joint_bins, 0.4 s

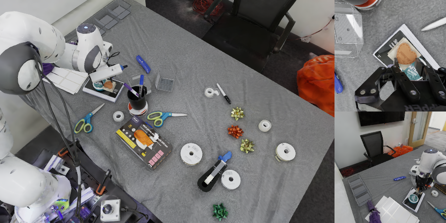R joints 15 23 7 -128 -5 150 -40, 501 213 93, -1 1 -100, -90 44 1, 41. Camera 193 -443 1052, 35 29 -89, 64 -77 0

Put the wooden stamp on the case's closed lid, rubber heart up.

128 131 128 128 127 131 129 2
